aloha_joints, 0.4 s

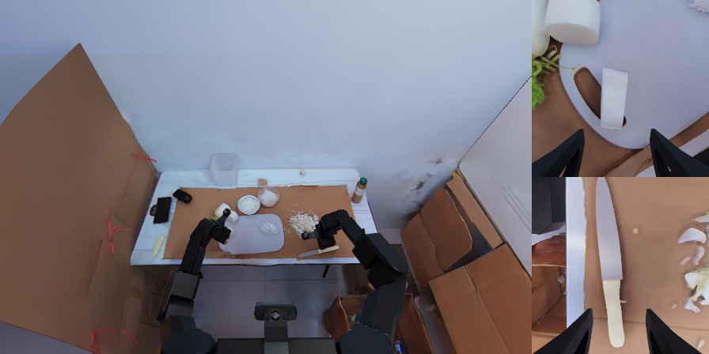R joints -61 31 66 -57 -40 75 61, 505 -227 64, -1 5 -100, 99 15 0, 42. L joints 35 -23 -19 75 34 -21 -80, 546 222 87, 35 -21 -91, -54 -84 -2, 54. Camera -74 16 1183, 66 1 -75, 0 -100 -1
[0.618, -0.393, -0.334, 1.317, 0.595, -0.368, -1.405, 0.54, -1.069, 0.534, 1.152, -0.986, -0.694, 1.301, 1.060, 0.42]

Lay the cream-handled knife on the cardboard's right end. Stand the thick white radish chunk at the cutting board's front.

[0.706, -0.420, -0.441, 1.216, 0.673, -0.384, -1.406, 0.55, -1.095, 0.563, 1.191, -1.008, -0.621, 1.351, 0.992, 0.44]
